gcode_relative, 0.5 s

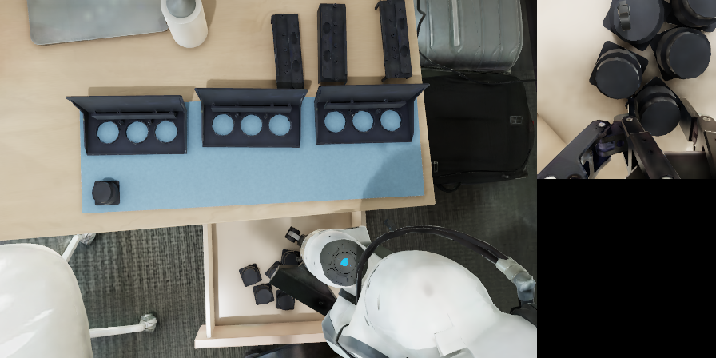R 419 87 -211, 0 1 -100, 70 71 1, 41. Camera 525 199 793, 6 -6 -100, -24 -97 4

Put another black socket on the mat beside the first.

G91 G1 X-4.4 Y45.5 Z106.6 A-0.2 B0.3 C-1.4 S0.4
